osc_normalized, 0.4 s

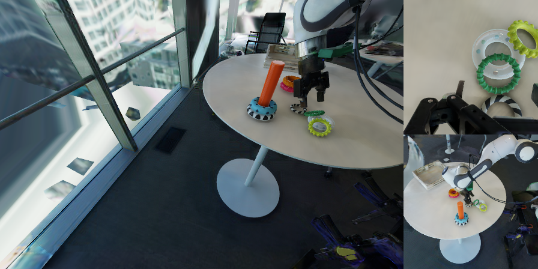R 546 -151 45, -55 5 -83, 12 99 -2, 84. Camera 356 454 378, 59 -37 -72, -52 -85 1

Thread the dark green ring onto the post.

[-0.065, 0.010, -0.098, 0.001, -0.001, 0.008, -0.91]
